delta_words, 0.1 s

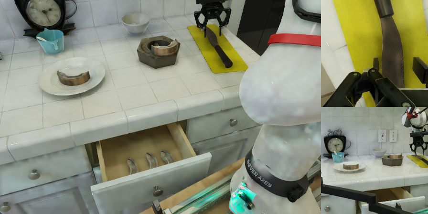R 216 456 915, 16 98 -13, -98 17 8, 55. Camera 714, 1 69 73, 100 -1 0

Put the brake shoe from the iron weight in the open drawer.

R left 60 up 25 near 25 tipaway 17 cw 2 tipleft 8 open 1
